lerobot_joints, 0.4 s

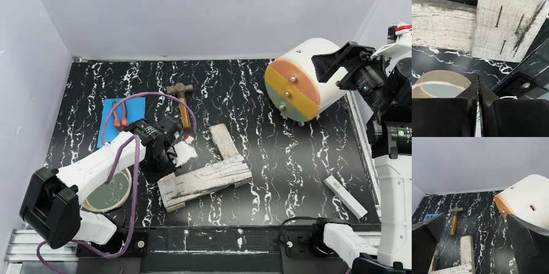R joints -5 59 77 -22 -19 20, 329 -260 441, 97 25 -5, 21 -92 -34, 91. L joints -37 80 58 -64 3 25, 168 184 100, 3 -9 -100, -87 -49 2, 0. Camera -172 33 944, 50 0 -86, 1 -100 0
{"right_j1.pos": -4.5, "right_j2.pos": 59.1, "right_j3.pos": 77.0, "right_j4.pos": -21.8, "right_j5.pos": -18.7, "right_j6.pos": 20.4, "right_grip.pos": 99, "left_j1.pos": -36.8, "left_j2.pos": 79.9, "left_j3.pos": 57.7, "left_j4.pos": -64.2, "left_j5.pos": 3.2, "left_j6.pos": 24.5, "left_grip.pos": 0}

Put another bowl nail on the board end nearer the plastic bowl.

{"right_j1.pos": -4.5, "right_j2.pos": 59.1, "right_j3.pos": 77.0, "right_j4.pos": -21.8, "right_j5.pos": -18.7, "right_j6.pos": 20.4, "right_grip.pos": 99, "left_j1.pos": -43.5, "left_j2.pos": 88.1, "left_j3.pos": 58.0, "left_j4.pos": -55.3, "left_j5.pos": 2.8, "left_j6.pos": 25.5, "left_grip.pos": 0}
